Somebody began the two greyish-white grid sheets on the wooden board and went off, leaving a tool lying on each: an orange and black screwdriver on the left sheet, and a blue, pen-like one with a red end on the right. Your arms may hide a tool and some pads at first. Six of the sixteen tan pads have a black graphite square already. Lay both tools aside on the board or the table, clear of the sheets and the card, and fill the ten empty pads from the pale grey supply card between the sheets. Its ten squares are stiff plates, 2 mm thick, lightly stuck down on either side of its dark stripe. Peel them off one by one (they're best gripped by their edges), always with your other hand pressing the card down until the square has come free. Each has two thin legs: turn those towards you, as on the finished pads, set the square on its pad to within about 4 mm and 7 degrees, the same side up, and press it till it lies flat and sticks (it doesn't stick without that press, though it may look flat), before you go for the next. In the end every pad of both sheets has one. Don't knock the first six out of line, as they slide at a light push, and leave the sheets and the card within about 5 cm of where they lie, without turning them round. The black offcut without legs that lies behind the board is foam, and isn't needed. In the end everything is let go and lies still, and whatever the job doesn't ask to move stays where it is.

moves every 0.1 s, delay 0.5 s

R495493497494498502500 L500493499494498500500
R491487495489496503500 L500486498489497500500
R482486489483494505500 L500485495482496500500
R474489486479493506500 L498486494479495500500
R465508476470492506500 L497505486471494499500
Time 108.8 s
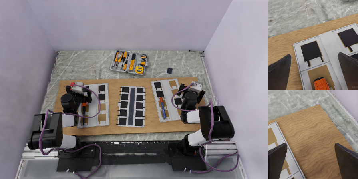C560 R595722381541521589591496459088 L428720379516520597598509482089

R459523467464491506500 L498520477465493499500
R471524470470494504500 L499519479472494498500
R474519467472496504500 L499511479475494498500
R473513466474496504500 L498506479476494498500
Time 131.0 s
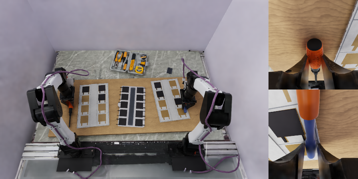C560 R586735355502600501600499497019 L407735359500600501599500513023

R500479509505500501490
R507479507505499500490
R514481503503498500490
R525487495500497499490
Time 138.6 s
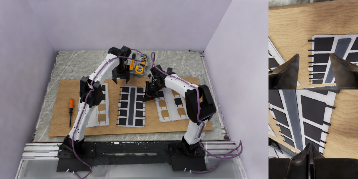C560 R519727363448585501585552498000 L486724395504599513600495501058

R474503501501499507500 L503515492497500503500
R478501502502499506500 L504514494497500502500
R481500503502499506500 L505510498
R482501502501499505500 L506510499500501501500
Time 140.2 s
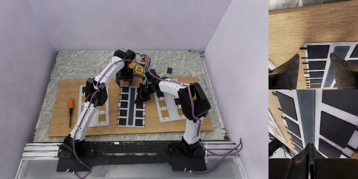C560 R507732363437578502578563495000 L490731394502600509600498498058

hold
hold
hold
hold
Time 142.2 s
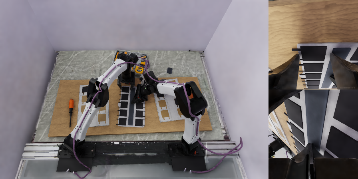C560 R502735364430572502572570498000 L492735390499600505600501498058

R508510502499502498500 L498507494497500502500
R508510502499502497500 L499507494497500502500
R508510502499502496500 L498507494497500502500
R507509502499502496500 L498507494497500502500
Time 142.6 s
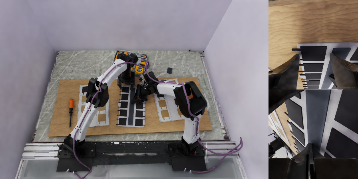C560 R502735364428570502570572499000 L492735390499600505600501498058

R507509502500502496500 L499507495
R507509501500502496500 L499507496
R506508501500502496500 L499507496
R506508501500502496500 L499507496
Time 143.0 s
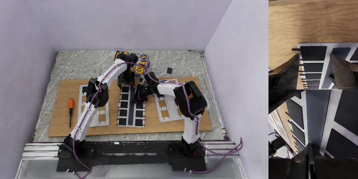C560 R502735364427568501568573499000 L492735390499600506600501498058

R506508501500502495500 L499507496
R506508501500502495500 L499507496
R506508501500502495500 L499507496
R506508501500502495500 L499506496
R506508501500502495500 L499507496
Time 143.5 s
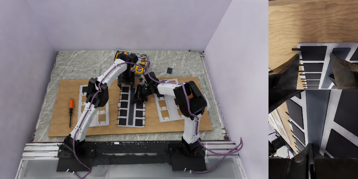C560 R502735364426568501568574499000 L492735390499600505600501499058

R506508501500502495500 L499507496
R506508501500502496500 L499503496498501501493
R506508501500502495500 L499499495498501501493
R506508501500502495500 L498502495497501501494
R506508501500502495500 L495505494496501502500
R506508501500502496500 L495506493496501502500
R506508501500502496500 L495506494496501502500
R506508501500502495500 L495506494496501502500
R506508501500502495500 L495506494496501502500
R506508501500502495500 L495506494496501502500
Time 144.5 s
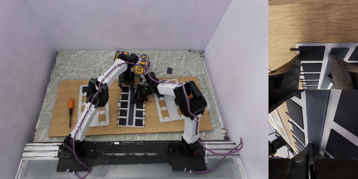C560 R502735364426568501568574499000 L493735390500600506600500499052

R506508501500502495500 L495506494496501502500
R506508501500502495500 L495506494496501502500
R506508501500502495500 L495505494497501502500
R506508501500502495500 L495505494497501502500
R506508501500502495500 L495506494496501502500
R506508501500502495500 L495506494496501502500
R506508501500502495500 L495506494497501502500
R506508501500502495500 L495506494497501502500
R506508501500502495500 L495506494496501502500
R506508501500502495500 L496493496499501501500
R506508501500502495500 L498479498502501499500
R506508501500502495500 L498479498
R506508501500502495500 L498479498
R506508501500502495500 L498480498
R506508501500502495500 L498480498
R506508501500502495500 L501480503504501498500
R506508501500502495500 L502480505505501497500
R506508501500502495500 L503481506505501497500
R506508501500502495500 L503481506505501497500
R506508501500502495500 L503482506505501497500
R506508501500502495500 L503484505504501497500
R506508501500502495500 L502487504504501498500
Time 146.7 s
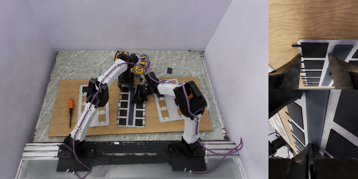C560 R502735364426568501568574499000 L492735388498600502600503499051

R506508501500502495500 L502490503503501498500
R506508501500502495500 L501496501
R506508501500502495500
R506508501500502496500 L500506499
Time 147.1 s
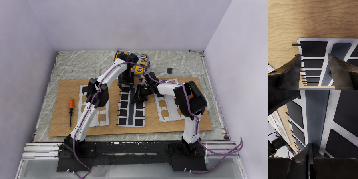C560 R502735364426568501568574499000 L492733389499600504600502499051

R506508501500502496500 L499507499
R506508501500501496500 L499507499
R506508501500501496500 L499507499
R506508501500501496500 L500507499
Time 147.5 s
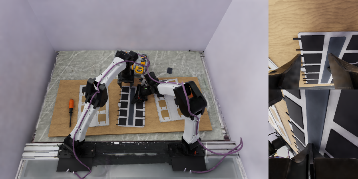C560 R502735364426568501568574499000 L492729390501600508600499498051

R506508501500501496500 L500505500
R506508501500501496500 L500504500
R506508501500502496500 L500503500
R506508501500501496500 L500503500
R506508501500501496500
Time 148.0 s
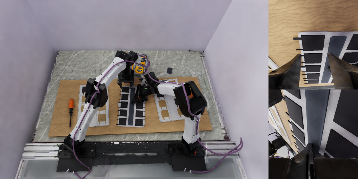C560 R502735364426568501568574499000 L492729389500600507600500498051

R506508501500501496500
R506508501500501496500 L500507499498500501500
R506508501500501496500 L499512499497500502500
R506508501500501496500 L499515498497500502500
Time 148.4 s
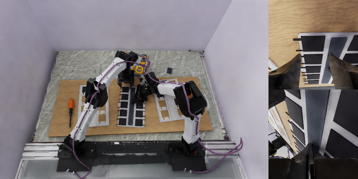C560 R502735364426568501568574499000 L492730389500600507600500498051

R506508501500501496500 L499516498496500502500
R506508501500501496500 L498517497496500503500
R506508501500501496500 L498519496495500503500
R506508501500501496500 L498518496496500503500
R506508501500501496500 L498515497496500502500
R506508501500501496500 L499513498497500502500
R506508501500501496500 L498512497497500502500
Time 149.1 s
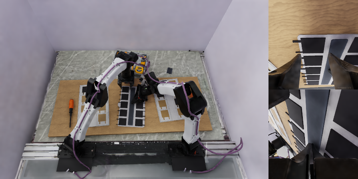C560 R502735364426568501568574499000 L492732389500600506600501498051

R506508501500502496500 L499511497497500502500
R506508501500501496500 L499509498
R506508501500501496500 L499509498
R506508501500501496500 L499508498
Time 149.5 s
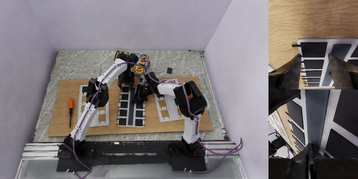C560 R502735364426568501568574499000 L492734389498600504600502498051

R506508501500501496500 L500507499
R506508501500501496500 L500506499
R506508501500501496500 L500506499
R506508501500501496500 L499506498
